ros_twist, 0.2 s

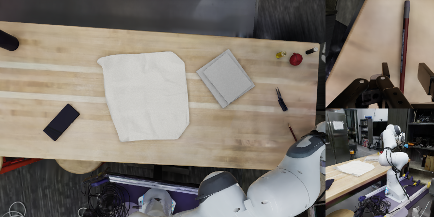R 386 -605 42, 0 0 -100, -53 85 -1, 42. Camera 456 54 939, 0 -3 -100, 12 -99 3

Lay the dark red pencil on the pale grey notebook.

twist: {linear: {x: -0.002, y: 0.003, z: -0.029}, angular: {x: 0.02, y: 0.03, z: 0.04}}
gripper: {position: 0.041}
